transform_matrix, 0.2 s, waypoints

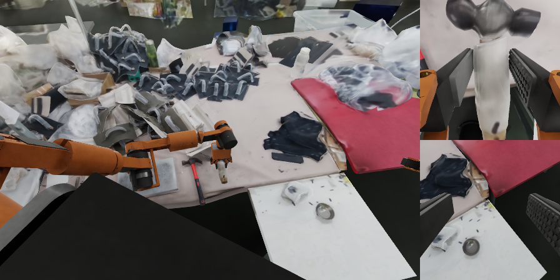R 619 -394 444, 74 0 -67, 2 -100 2, 72. L 567 220 103, 11 1 -99, 51 -86 5, 38. Base. Head 27 50. Camera 51 26 958, 58 29 -77, 44 -90 -1
right matrix: 0.674 0.018 0.739 0.619 0.023 -1.000 0.003 -0.394 0.739 0.015 -0.674 0.444; gripper: 0.072
left matrix: 0.853 0.510 0.115 0.567 0.512 -0.859 0.010 0.220 0.104 0.050 -0.993 0.103; gripper: 0.038
base: 0.000 0.000 0.000
head: 0.469 0.878

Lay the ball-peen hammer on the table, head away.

right matrix: 0.673 0.018 0.739 0.620 0.023 -1.000 0.004 -0.394 0.739 0.014 -0.674 0.444
left matrix: 0.817 0.566 0.111 0.574 0.565 -0.824 0.047 0.209 0.118 0.025 -0.993 0.084; gripper: 0.000
head: 0.468 0.878
